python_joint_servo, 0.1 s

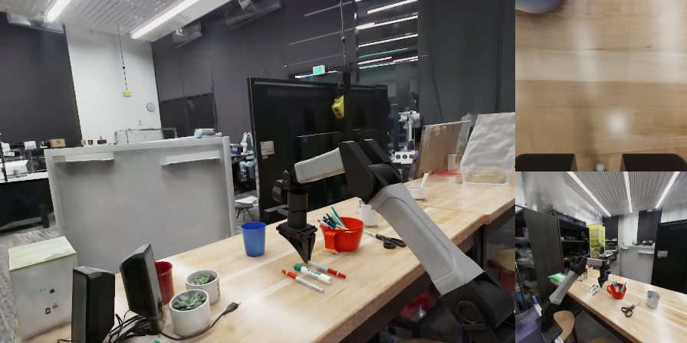R joints -9 136 121 -68 -1 -9, 439 -74 19, 11 0 -99, 0 -100 0, 6. Camera -85 522 381, 77 -63 -12, -64 -76 -7
arm.servo_j([-0.160, 2.382, 2.107, -1.192, -0.023, -0.157])
arm.gripper.move(0.006)

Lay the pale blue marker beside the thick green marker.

arm.servo_j([-0.160, 2.372, 2.090, -1.168, -0.022, -0.156])
arm.gripper.move(0.000)
